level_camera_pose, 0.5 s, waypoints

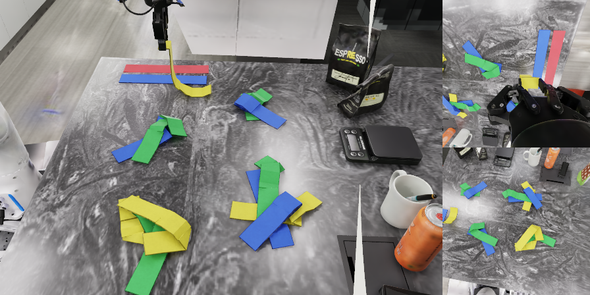R -163 534 983, 0 100 -2, -1 2 100, 49. Camera 711, 1 70 72, 100 -1 0
R459633496500600498499502600049

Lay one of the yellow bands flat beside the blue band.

R430664496500600500502500600010
